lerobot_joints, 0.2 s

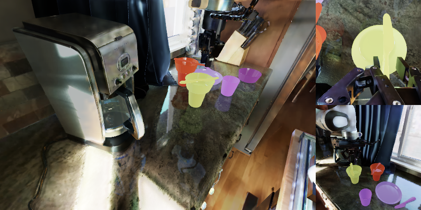R joints -13 -9 12 -129 2 122 -57, 500 -6 207, 1 0 -100, -81 59 -1, 33. Camera 270 537 428, 52 -60 -61, -75 -66 1
{"j1.pos": -12.8, "j2.pos": -8.7, "j3.pos": 11.7, "j4.pos": -128.8, "j5.pos": 1.8, "j6.pos": 121.6, "j7.pos": -56.6, "grip.pos": 38}

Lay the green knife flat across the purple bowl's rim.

{"j1.pos": -12.1, "j2.pos": -7.7, "j3.pos": 12.4, "j4.pos": -126.5, "j5.pos": 1.7, "j6.pos": 119.4, "j7.pos": -56.5, "grip.pos": 37}
